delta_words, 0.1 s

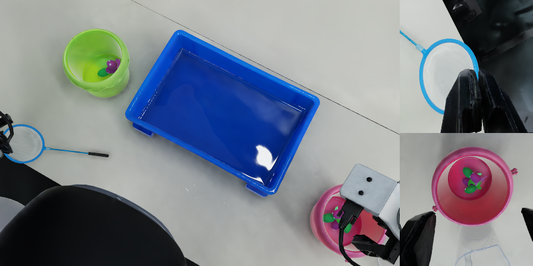R 249 581 20, -10 99 6, 58 1 82, 79. L -347 684 140, 22 92 -31, -83 1 -56, 5. Camera 744, 0 97 24, 100 0 0

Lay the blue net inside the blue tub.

R right 0 open 1 L right 3 up 29 near 3 tipright 1 close 5
